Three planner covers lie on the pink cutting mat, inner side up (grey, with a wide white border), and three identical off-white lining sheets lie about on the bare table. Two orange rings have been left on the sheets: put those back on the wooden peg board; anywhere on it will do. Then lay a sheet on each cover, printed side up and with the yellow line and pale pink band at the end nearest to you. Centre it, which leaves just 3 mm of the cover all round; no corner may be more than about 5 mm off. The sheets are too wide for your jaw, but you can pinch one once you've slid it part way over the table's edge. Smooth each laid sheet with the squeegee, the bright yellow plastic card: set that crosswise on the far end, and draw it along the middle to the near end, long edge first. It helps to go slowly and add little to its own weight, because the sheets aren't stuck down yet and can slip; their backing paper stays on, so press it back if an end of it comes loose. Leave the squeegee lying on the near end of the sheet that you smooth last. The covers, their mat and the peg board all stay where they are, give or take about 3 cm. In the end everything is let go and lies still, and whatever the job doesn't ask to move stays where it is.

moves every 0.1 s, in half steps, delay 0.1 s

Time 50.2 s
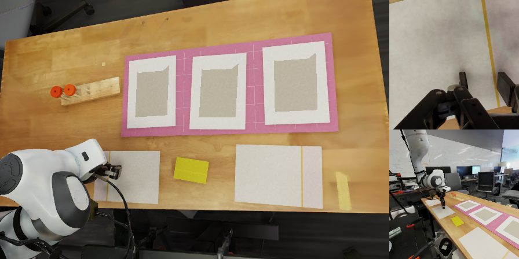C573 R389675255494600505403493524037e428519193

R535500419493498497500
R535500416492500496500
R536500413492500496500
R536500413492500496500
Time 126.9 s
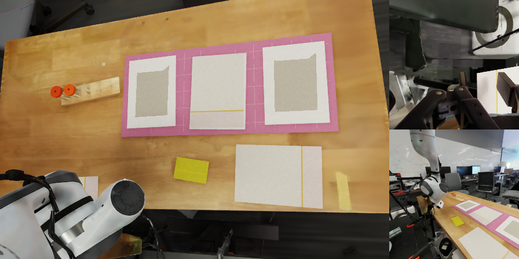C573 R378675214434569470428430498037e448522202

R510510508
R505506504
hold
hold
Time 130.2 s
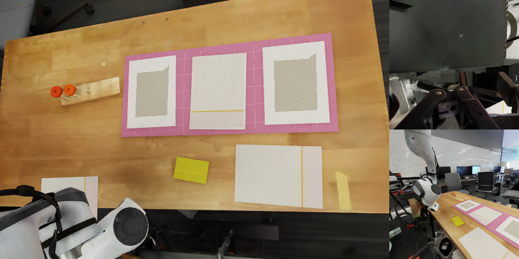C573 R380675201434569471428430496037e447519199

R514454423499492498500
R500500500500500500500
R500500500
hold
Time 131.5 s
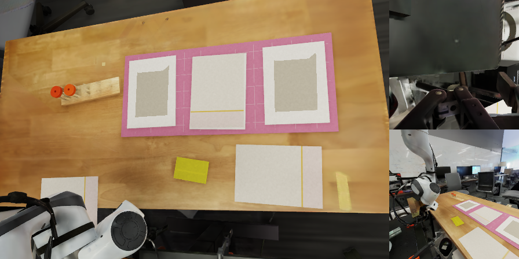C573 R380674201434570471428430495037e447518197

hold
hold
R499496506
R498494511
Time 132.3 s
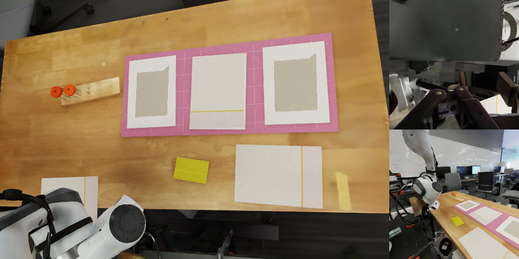C573 R380673207436571471428431493037e448518197

R491498554494504502500
R490500538492504503500
R489500519492502503500
R490500507494502502500
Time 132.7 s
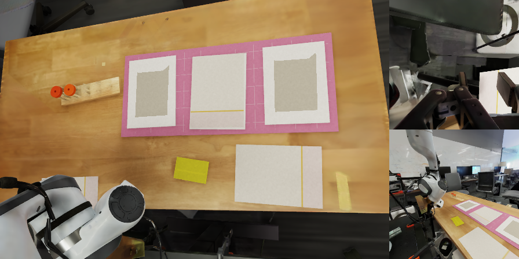C573 R380673214435570471428431495037e448519198

R492498498
R492498496
R495496496
R493496497
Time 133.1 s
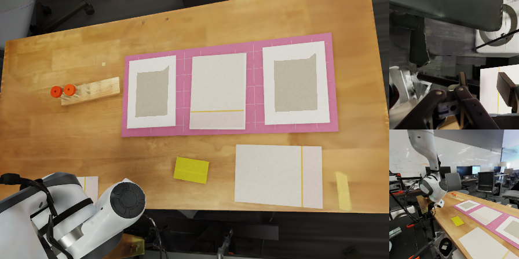C573 R380673214435570471428431496037e448520199

R495496496
R496496498
hold
hold
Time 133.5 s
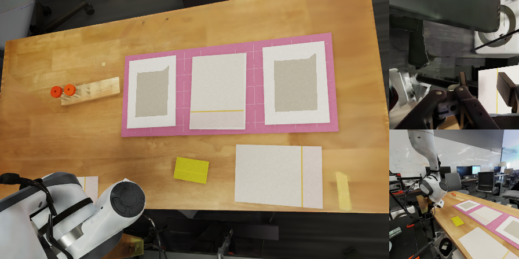C573 R379673213434569470428431497037e448520199

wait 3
R501504502e501504504
R500516507e502514518
R499524510e504522524
R498524508e504520524
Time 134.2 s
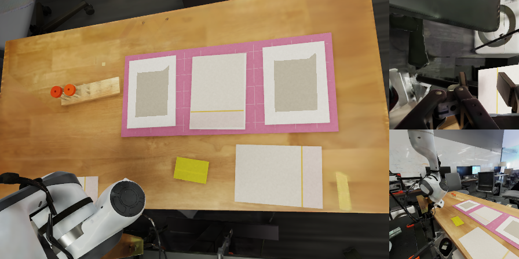C573 R379674214434569470428431497037e448520200

R498522504
R498518501
R500516500
R500514500
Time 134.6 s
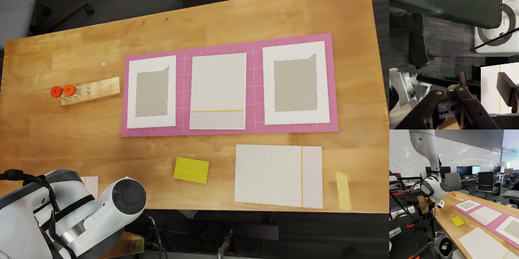C573 R379675215434569470428430498037e448522201

R500514500
R500512500
R500508500
R500504500
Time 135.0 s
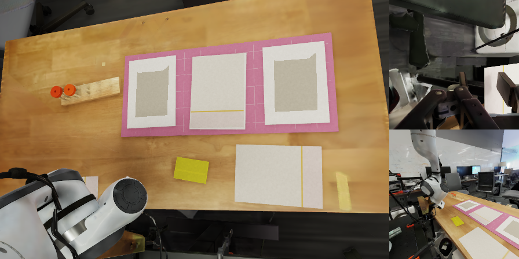C573 R379676214434569470428431498037e448523202

hold
hold
hold
hold
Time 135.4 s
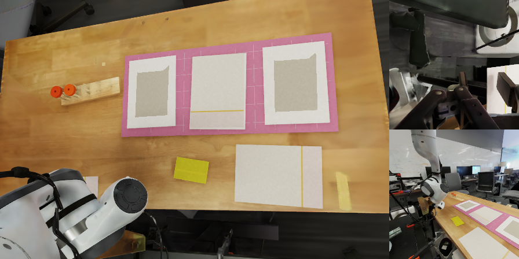C573 R379677215435569470428431497037e448523203

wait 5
R496496501
R491496501
R479496502
R468498502
R458498502
R453500502
R458502502
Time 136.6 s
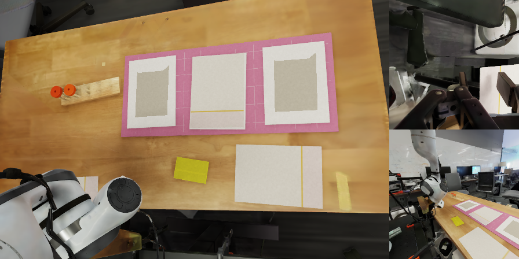C573 R375676215435570469428430494037e447523203

R465504502497506499500
R478506503497506499500
R485506503496506501500
R491506504496506501500
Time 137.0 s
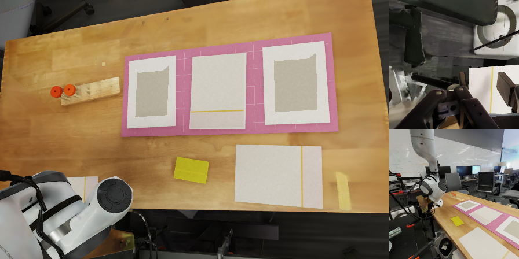C573 R372676215435570469428431493037e445524203

R492504503496506501500
R492504503496506501500
R492504503497506499500
R494504502497506499500
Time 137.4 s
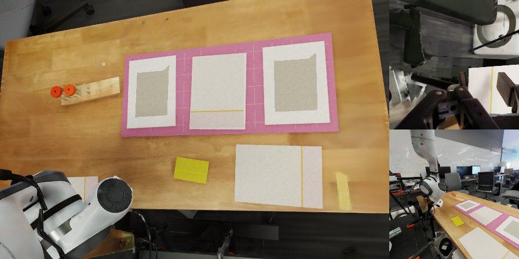C573 R371676215435569470428430495037e445524204

R496502501
hold
hold
hold
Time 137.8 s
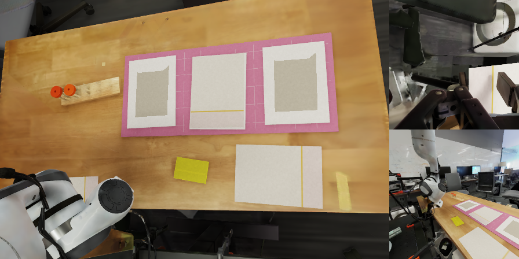C573 R371676215434569470428430496037e445525204

hold
hold
R501492502500500500480
R501486502500500500480
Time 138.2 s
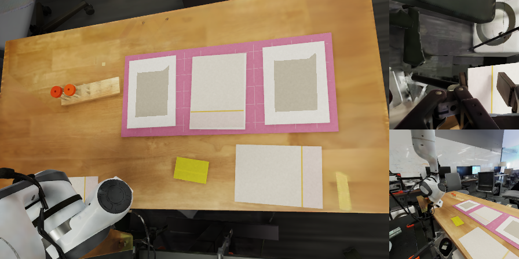C573 R370676215434569470428431497034e445525204

R501480502500500500483
R503476501500500500492
R504470499500500500492
R506468498500498500492
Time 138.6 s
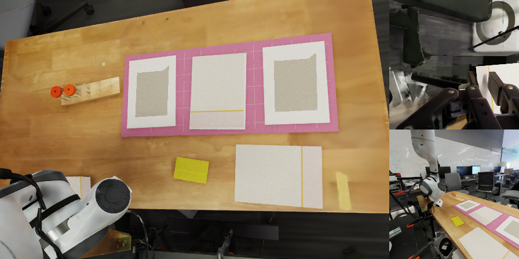C573 R369675216434570471428431497012e445524203

R508464494500498500486
R512462492500498500492
R513462487498496501494
R517462486
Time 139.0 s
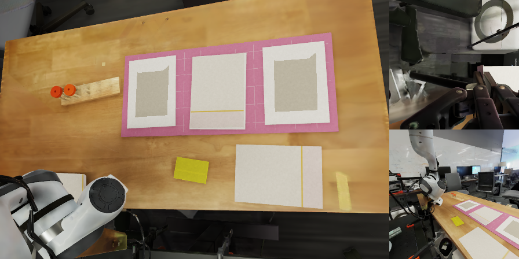C573 R368672217434570472428431497003e444522201

R516464484
R516464484
R516470484
R515472483
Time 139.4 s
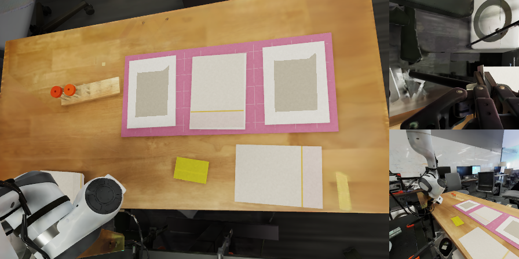C573 R369669217434570472428431498003e444519198

R515478483
R515482483
R515484483
R515486483
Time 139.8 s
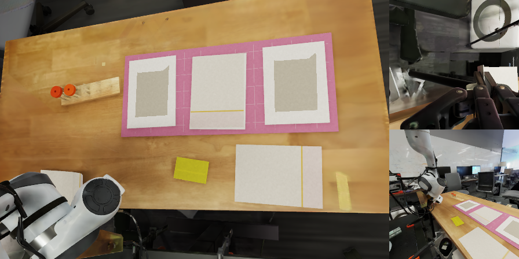C573 R369668217434570472428431498003e444518197

R515486483
R514488486
R511490491
R504494495
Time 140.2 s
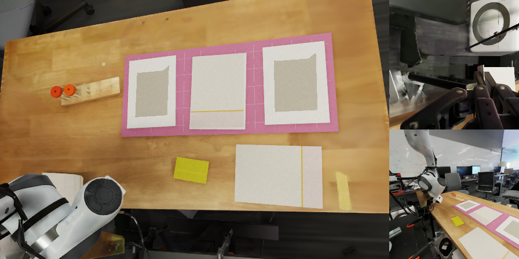C573 R370667215434569470428430497003e444517195

hold
hold
hold
R498502501
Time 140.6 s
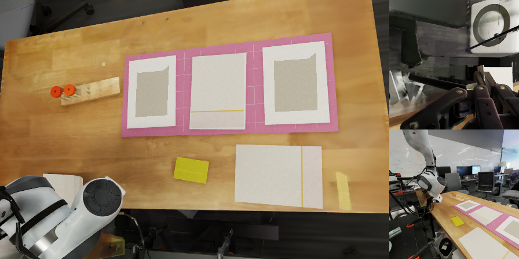C573 R371666215435569470428431496003e444516193

R498502501
R498502501
R498502501
R498502501
R498502501
R498502501
R500492507501508502499
R503480515502514503499
R508450533504530507499
R515420548507544510499
R526394567512556514499
R539378580516564513499
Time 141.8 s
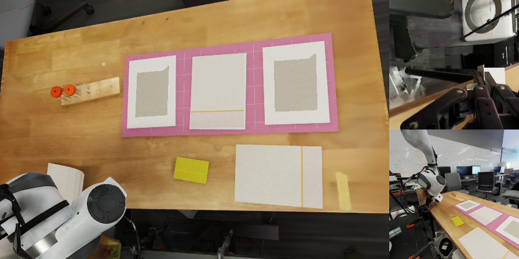C573 R371657223425565485433427513003e444511184

R551376601519568514499
R561380616518568512499
R566388631518568512499
R567394643514570514499
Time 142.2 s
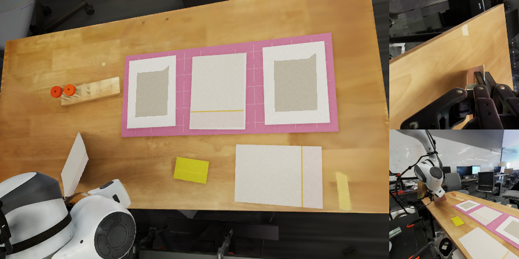C573 R377642238422561512444422527003e442505170

R568412652513570516499
R569430661511570517499
R570458672511568517499
R573482685510568515499
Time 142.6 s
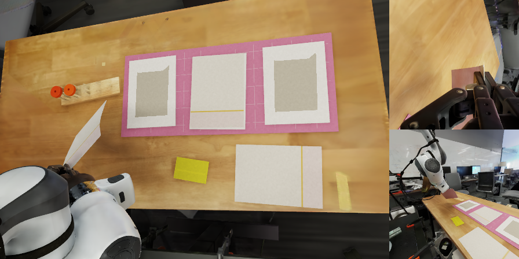C573 R386630260426553542462416539003e441503164

R574512689509566513499
R575538691509564513499
R571572679505560511499
R569596668504558509499
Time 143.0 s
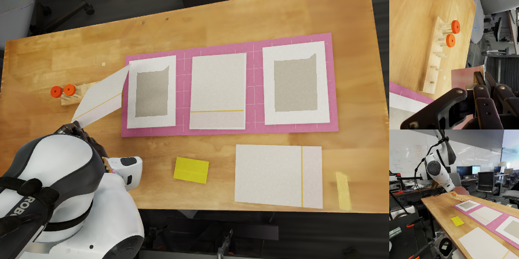C573 R396627285439542567484411542003e447507176

R557622625500548507499
R542636585498540504499
R523640535498530501499
R512636499499522498499
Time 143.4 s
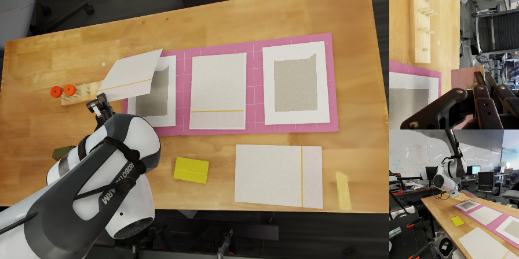C573 R404641299453538580499410543003e455516193

R504622481499516496499
R505608475498512494499
R508590473498510494499
R511578473497508492499
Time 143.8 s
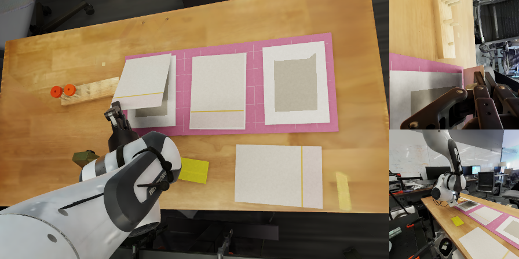C573 R403655296457537582503410542003e458524203

R511564476499506491499
R511556476499504491499
R508546480499504491499
R509540482499504491499
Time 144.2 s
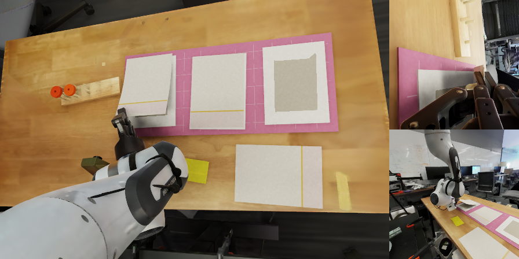C573 R403661294457537583504409542003e459528207

R508532487499504491499
R509528489499504491499
R511524491499504491499
R511524491498504489499
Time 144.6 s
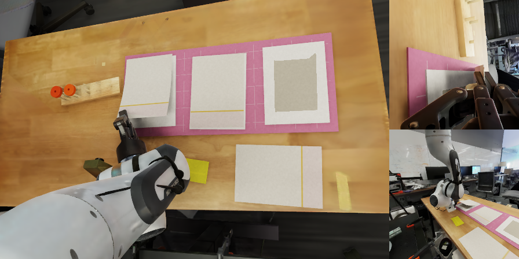C573 R403662293457536583504409542003e459529208

R511524491498504489499
R509524489496504491499
R506520491497502492499
R503514493
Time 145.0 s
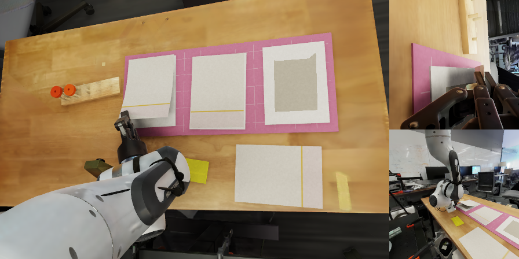C573 R404664292459538583502409542003e458529208

R503508498
R502504499
hold
hold
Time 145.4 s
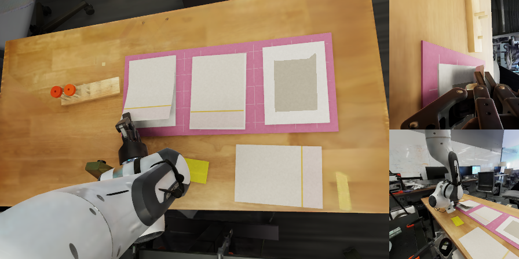C573 R404665292460539583501410543003e458530209

hold
hold
R500500500498500501514
R500500500498500501514
R500500500498500501512
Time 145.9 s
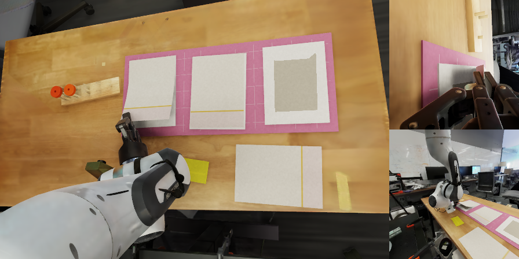C573 R404665292460539583501410543013e458530209

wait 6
R499498503
R499498503
R499498498
R500498493
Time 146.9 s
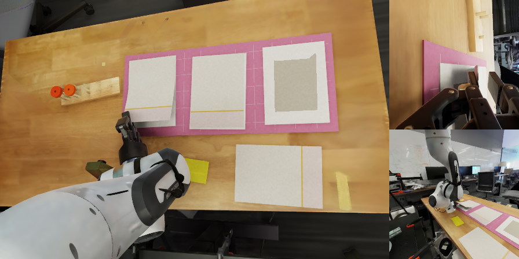C573 R405665292460539583501410543017e458530209

R500498478
R499498467
R499498452
R501494444
R503486443e517484482
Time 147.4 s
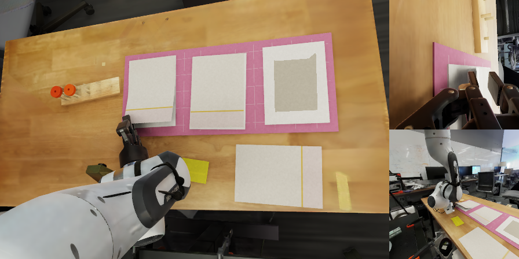C573 R404667288460541582500411545017e458530208

R504482445e520482479
R506480455507502500500
R508482466508502497500
R506482477508502497500
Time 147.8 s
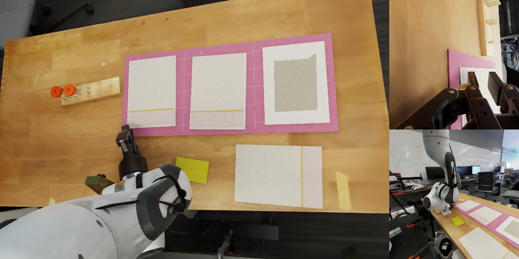C573 R404667281459541581502411546017e460529207

R504482485508500497500
R503482491508500497500
R504482492508500497500
R504482492508500497500
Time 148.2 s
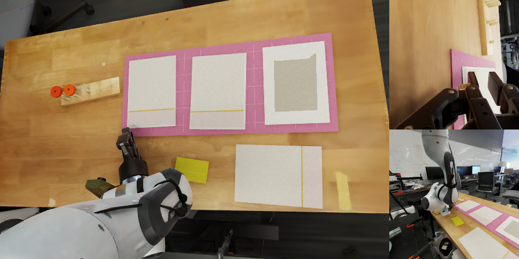C573 R404667281459541582503411546017e460528207

R504484492508500497500
R504486492507500496500
R503490493
R501494497
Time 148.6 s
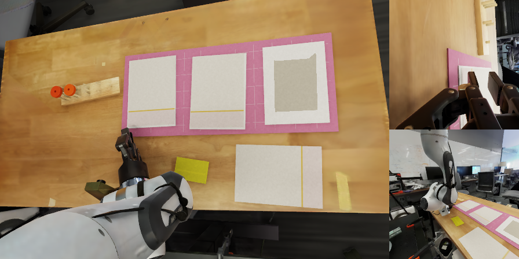C573 R405666280460539583501410543017e460528206

hold
hold
hold
hold
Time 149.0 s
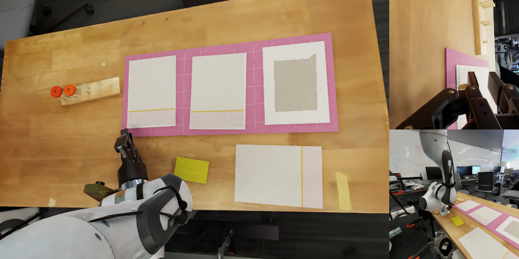C573 R405665279460539583501410543017e460526205

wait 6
R498492501
R500482500
R514458493
R532438483
R560428464493498504500
R584424446487494509500
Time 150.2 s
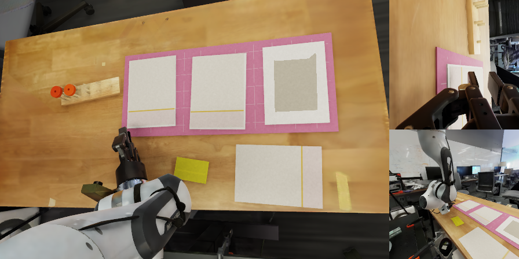C573 R408659279460538583501409542017e460521199

R589430438472482519540
R588438437460474527540
R573450447446466531540
R555460456441466530540
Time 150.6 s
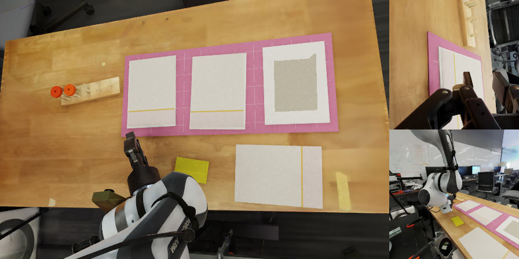C573 R419651272446544572506417555036e461513188

R535476467448474523536
R533484473440476514528
R529490476435478510520
R528494484444482506512
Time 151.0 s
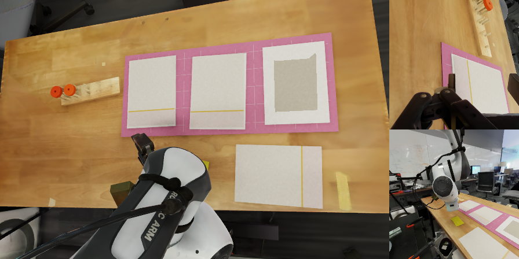C573 R423648266430555546503438579070e460509181

R538496489440486497500
R545500484433488490500
R553506479428490478500
R558508483428496468500
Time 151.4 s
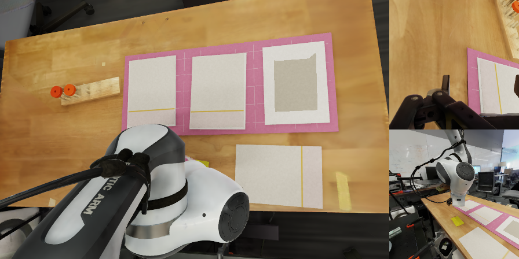C573 R428648262430568519493466594072e460509180

R557512484433502458500
R554516483439506452500
R554522483451512444500
R557526484460516440500
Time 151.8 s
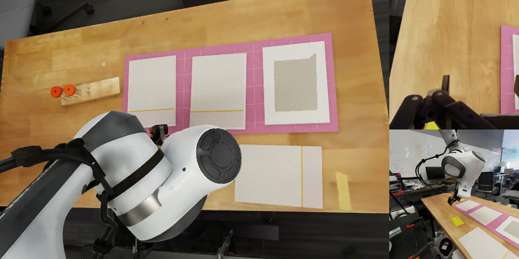C573 R434650259444583498489495599072e459509180

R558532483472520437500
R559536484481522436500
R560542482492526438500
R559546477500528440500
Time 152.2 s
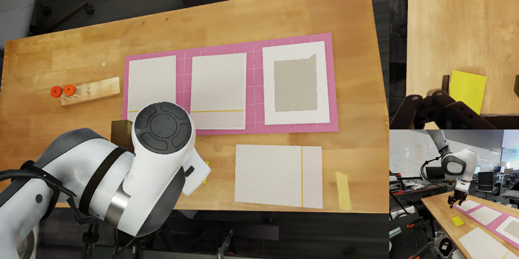C573 R442657256474596491501510600072e455509181

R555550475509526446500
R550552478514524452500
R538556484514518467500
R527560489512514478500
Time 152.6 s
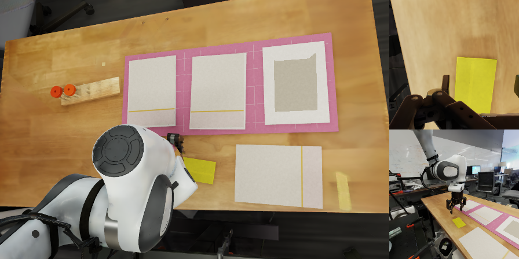C573 R448663253495600497512504599072e453509182

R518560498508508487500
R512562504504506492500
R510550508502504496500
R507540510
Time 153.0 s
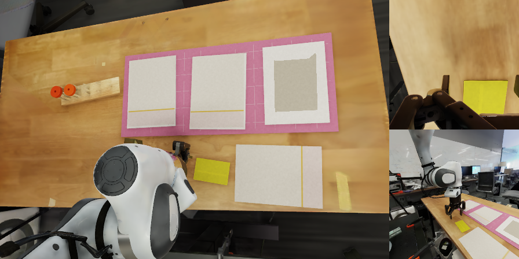C573 R449671251499600499515501599072e453512187

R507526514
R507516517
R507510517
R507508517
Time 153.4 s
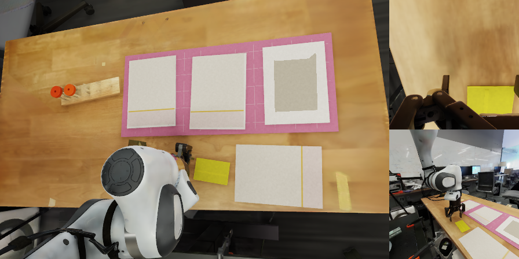C573 R449673251498600499516502599072e453513190

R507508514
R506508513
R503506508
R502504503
